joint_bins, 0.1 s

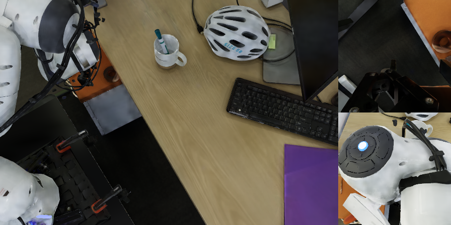R joints 32 50 8 -122 -52 166 127, 348 343 -3, 4 -7 -100, 65 76 -3, 70. Camera 235 -329 1167, 21 30 -93, 82 -57 0

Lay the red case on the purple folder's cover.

130 134 128 134 131 132 132 203
